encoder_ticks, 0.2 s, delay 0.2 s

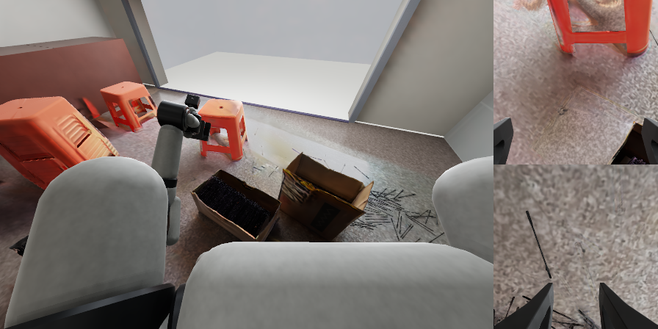R joints -17 104 -85 -98 -9 -9 -4, 73 -473 159, 1 5 -100, 99 -15 1, 31. L joints -11 19 6 -130 11 88 -2, 596 273 429, 74 11 -66, -4 -98 -21, 89. Torso joints 52. Base. Camera 63 60 774, 71 1 -71, 0 -100 0
1850,3229,1077,931,1947,1945,2003,31,1923,2267,2114,565,2168,3046,2022,89,52,0,0,2048

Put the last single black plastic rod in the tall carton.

1919,3162,1076,1024,1865,1946,2081,32,1923,2267,2114,565,2168,3046,2022,89,52,0,0,2048
